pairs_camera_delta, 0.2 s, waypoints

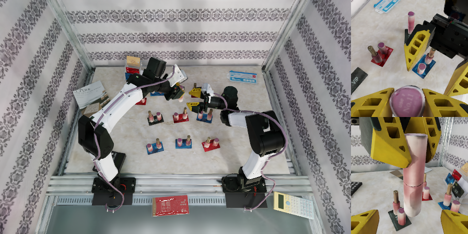R 68 -86 913, -98 -17 12, 20 -85 48, 58. L 23 -122 878, 71 5 70, 40 79 -47, 24. Camera 957, -2 -50 -87

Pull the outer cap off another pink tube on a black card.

R: position x=-36 y=-8 z=+14 rotation rx=+0.4 ry=+0.1 rz=+1.1 grip=+1 | L: position x=+0 y=+1 z=+3 rotation rx=-0.4 ry=-0.4 rz=+0.0 grip=-24
